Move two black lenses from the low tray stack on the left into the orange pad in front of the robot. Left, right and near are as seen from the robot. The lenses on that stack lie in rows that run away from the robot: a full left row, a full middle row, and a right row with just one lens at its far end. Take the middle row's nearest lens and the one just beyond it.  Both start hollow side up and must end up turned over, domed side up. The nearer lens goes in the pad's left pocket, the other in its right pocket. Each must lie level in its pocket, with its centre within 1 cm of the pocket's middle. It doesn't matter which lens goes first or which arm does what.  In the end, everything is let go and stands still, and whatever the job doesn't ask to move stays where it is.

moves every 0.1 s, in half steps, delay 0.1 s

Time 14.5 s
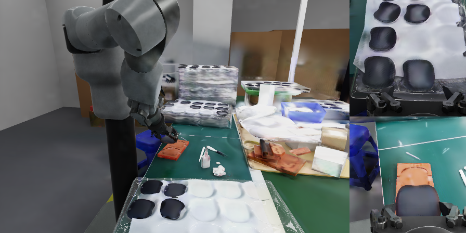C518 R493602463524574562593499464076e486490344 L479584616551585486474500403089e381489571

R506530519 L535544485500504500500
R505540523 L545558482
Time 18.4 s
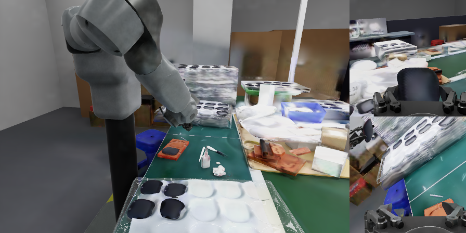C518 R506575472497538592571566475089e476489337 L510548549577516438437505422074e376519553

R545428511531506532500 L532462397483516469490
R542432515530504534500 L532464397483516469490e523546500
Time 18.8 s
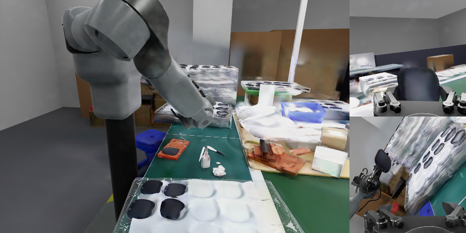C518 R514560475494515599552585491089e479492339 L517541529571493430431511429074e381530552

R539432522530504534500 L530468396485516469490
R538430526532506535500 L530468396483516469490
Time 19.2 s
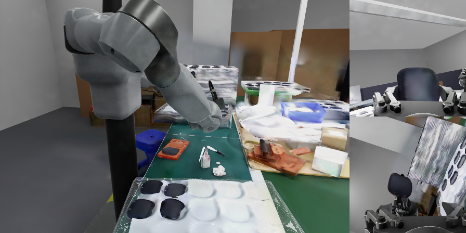C518 R522545480497490599529595510089e483498342 L523534508559471425427520435074e391543551

R520448528523502525500 L523482421488512479490
R508460524519502519500 L518486443491508484490
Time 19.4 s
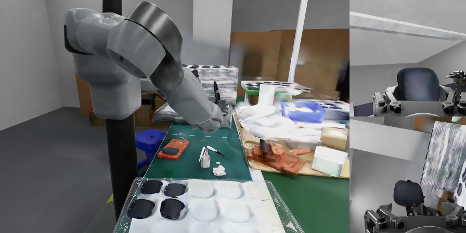C518 R524541481499484599522596516089e484499344 L524533502554466423426523437074e395547551

R503472520514502514500 L515490458494506487490
R499482515507500509500 L511496476496504492490
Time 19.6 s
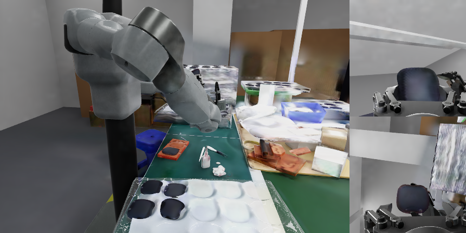C518 R526537484502477597516596522089e486501345 L526531496550460423425525439074e399552549

R496488511504498506500 L507498486
R498494506 L502500494
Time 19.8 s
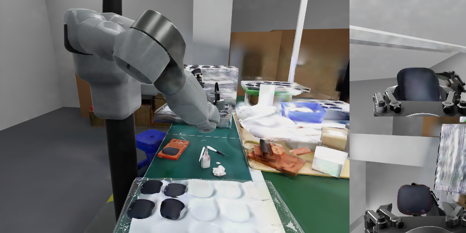C518 R526536485502476597514596524089e486502345 L527530495548459423425526439074e401553549

R497498503 L501502498
hold
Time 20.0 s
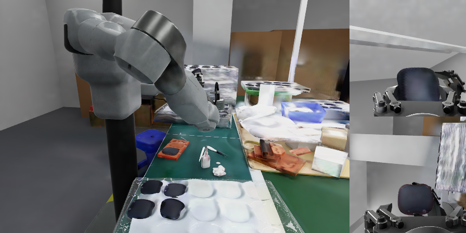C518 R525536485502476597513596524089e486502346 L527531494548459423425526439074e401554549

hold
R498496512
R496492524
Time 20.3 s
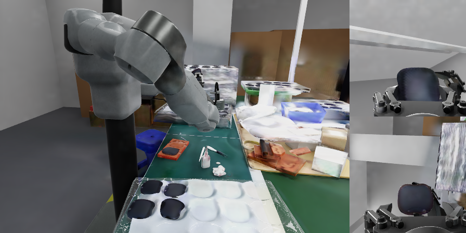C518 R525535485502476597513596524089e487502346 L527531494548459423425526439074e401554549

R491488543503498499500
R490486554
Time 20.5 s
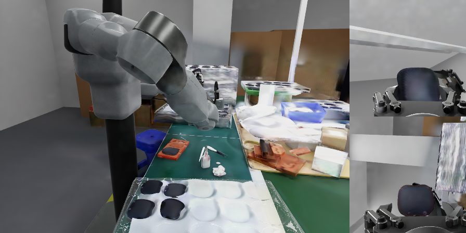C518 R525534489502475597514596525089e488503348 L527531494548459423425526439074e401554549

R488488551
R490488541
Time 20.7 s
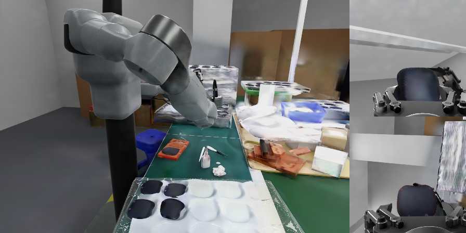C518 R524533494501475597514596525089e490503350 L527531494548459423425526439074e401554549

R494492528
R496494522
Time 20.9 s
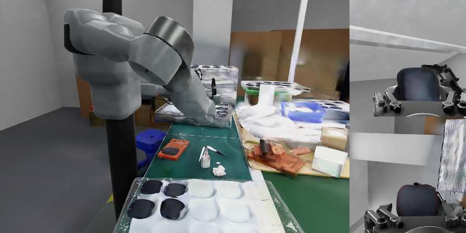C518 R524532497501474597513596525089e492504351 L527531494548459423425526439074e401554549

R499496515
R499498510
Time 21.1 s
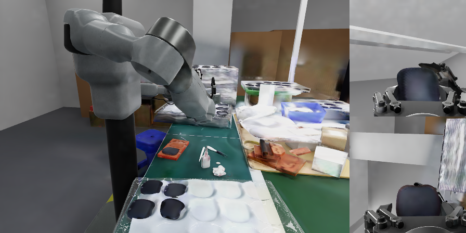C518 R524532499501474597513596525089e493504352 L527531494548459423425526439074e401554549

R499498504501500498477
R499500502501500498477
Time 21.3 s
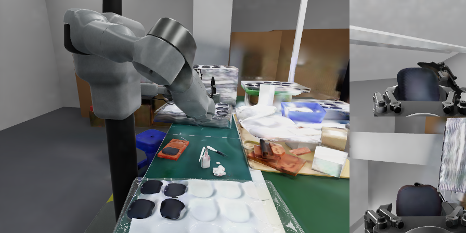C518 R524532499501474597514596525086e493504352 L527531494548459423425526439074e401554549

R497500501500500500482
R497498501500500500490
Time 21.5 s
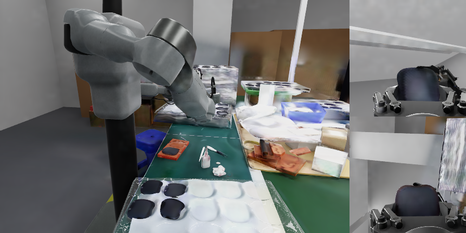C518 R524532499501474597514596525076e493504352 L527531494548458423425526439074e401554549

R497498501500500500491
R497498501500498500491
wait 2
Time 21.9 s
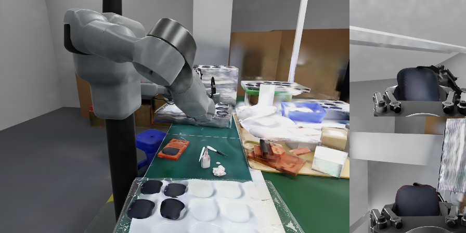C518 R524532499501474597514596525076e493504352 L527531494548458423425526439074e401554549

hold
hold
L500500500501500498516
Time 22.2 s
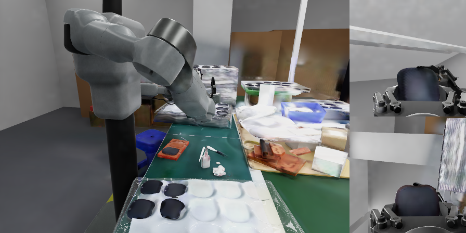C518 R524532499501475597514596525076e493504352 L527531494548458423425526439074e401554549

L500500500501500498516
L500500500500500500513
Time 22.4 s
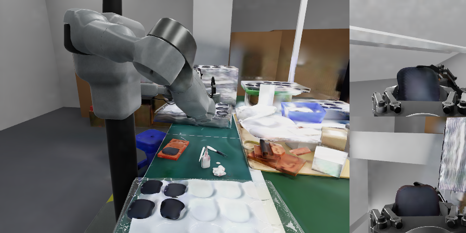C518 R523532499500474597513596526076e493504353 L527531494548459423425526439085e401554549

R505502498
R505502498
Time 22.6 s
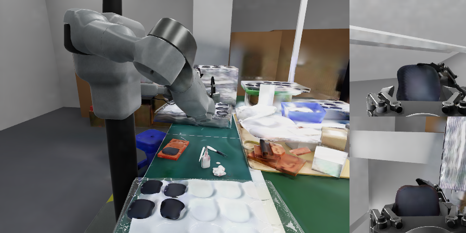C518 R523532499500474597513596526076e493504353 L527531494548459423425526439088e401554549

R505502498
R503502499
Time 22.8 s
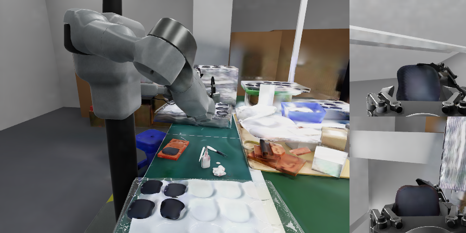C518 R523532499500474597513596526076e493504353 L527531494548459423425526439088e401554549

L492504510
L486508521
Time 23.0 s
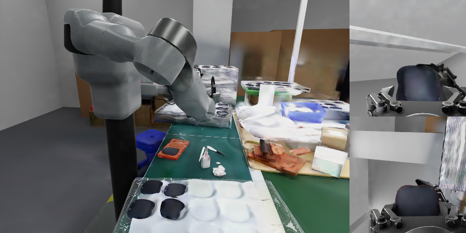C518 R524532499500474597514596525076e493504353 L527531494548458423425526439088e401554549

R498508489496500494490 L477520543
R495514477491500488490 L469524557
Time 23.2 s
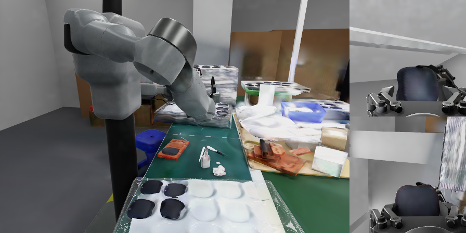C518 R523532499500475597514596525076e493504352 L525531497548458423425526439088e400552549

R490530463481500481490 L467524563e476478502
R482542455475498474490 L466518560e477480500
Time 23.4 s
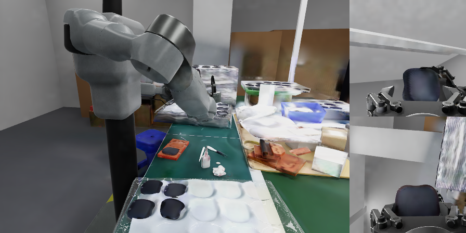C518 R522534497498479598519596521076e492502350 L521533502547458423425526439088e397550551

R474554446471498469490 L474508550
R471564445466498465490 L480504538
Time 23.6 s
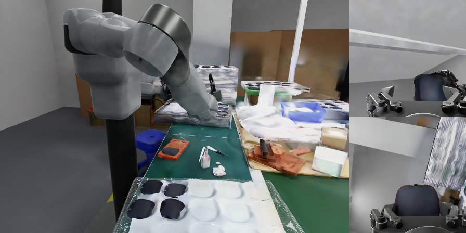C518 R520539492495488599529595512076e489498347 L518534508548458423425526439088e395548551

R466568446464498464490 L488500523
R465564448466496465490 L493502514
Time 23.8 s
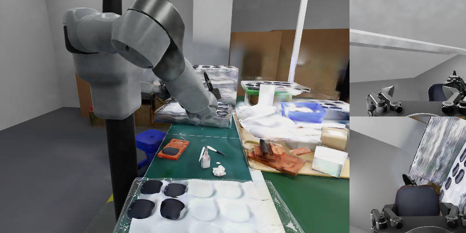C518 R517546487493502600542591501076e485494343 L516534511548458423425526439088e394546551

R463566449466496465490 L497502508
R464568451466498463490 L501502504
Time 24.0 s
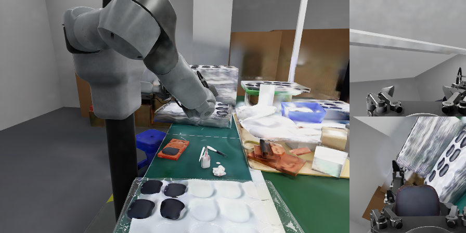C518 R512555481493519598556582488076e480489340 L516534512548458423425526439088e393546552

R461568454466498463490
R458568458466496465490
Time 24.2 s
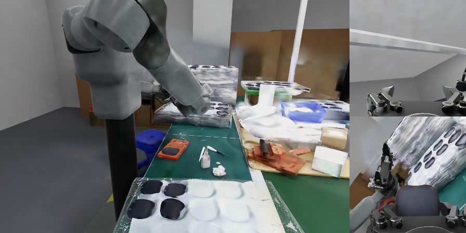C518 R510561477495529596565574481076e477487338 L516534512548458423425526439088e393545552

R459568460466496465490
R458568462466496465490
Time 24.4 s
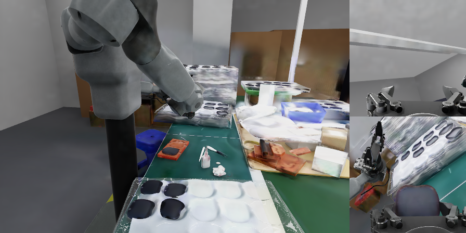C518 R506568473498541591575561474076e473485335 L516534512548458423425526439088e393545552

R458570464468496465490e467502484
R456572468468496465490e477510488
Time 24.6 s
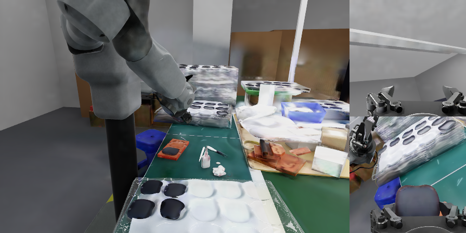C518 R503576469503553585583546468076e470484334 L516534512548458423425526439088e393545552

R455578471467496467490
R449578476467494467490
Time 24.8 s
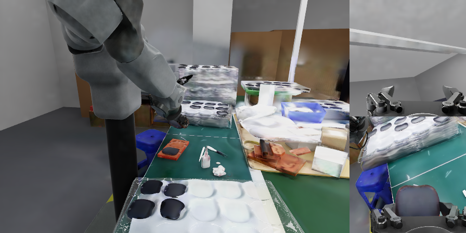C518 R500585464513564576589526463076e469485333 L516534512548458423425526439088e393545552

R453572483471494473490
R454564492476496479490
